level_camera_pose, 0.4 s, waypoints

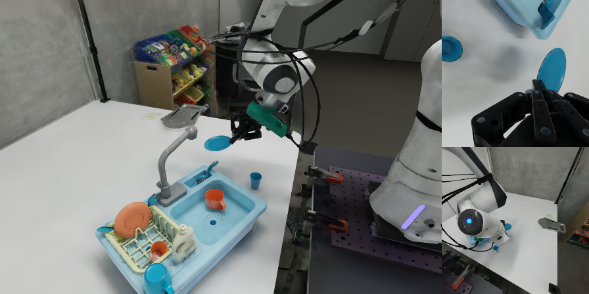R 41 473 733, -58 81 5, -81 -58 9, 3. Camera 640, 0 57 82, 100 0 0
R510618433442581505419442509003

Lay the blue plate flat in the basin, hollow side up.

R501612391449586499414449498000
